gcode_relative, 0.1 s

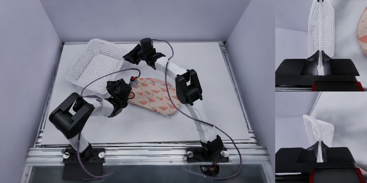R 550 109 109, 57 66 -48, -20 -45 -87, 12. L 367 189 108, 93 23 -30, -18 -44 -88, 12. Camera -167 42 954, 49 0 -87, -1 -100 0

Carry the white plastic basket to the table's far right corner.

T1 G91 G1 X0.1 Y-0.3 Z0.2 A0.0 B0.0 C0.0 S0.0
T2 G91 G1 X0.0 Y0.0 Z0.0 A0.0 B0.0 C0.0 S0.0
